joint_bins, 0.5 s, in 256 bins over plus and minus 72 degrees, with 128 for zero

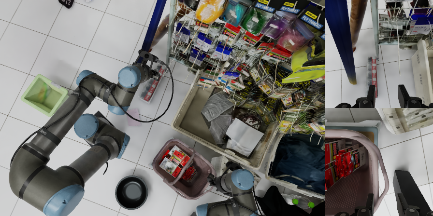R joints -37 -69 -140 -69 101 46, 219 -236 494, -21 -2 -98, 11 -99 0, 35. L joints -75 -59 -137 -47 92 -2, 390 356 634, 47 14 -87, 28 -96 0, 34. Camera 125 23 1748, 15 15 -98, 70 -72 0

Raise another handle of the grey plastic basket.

130 119 118 147 127 129 89 175 137 135 108 107 170 99
